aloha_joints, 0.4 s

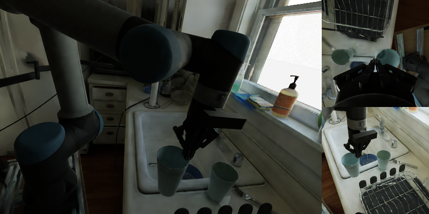R joints -230 -99 112 -99 -94 55, 346 -229 243, -10 2 -100, -96 25 10, 4. Camera 82 -461 525, 50 76 -42, 86 -49 14
[-4.014, -1.722, 1.951, -1.722, -1.634, 0.953, 0.04]

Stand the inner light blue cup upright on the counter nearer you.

[-4.028, -1.652, 2.150, -1.988, -1.636, 0.939, 0.00]
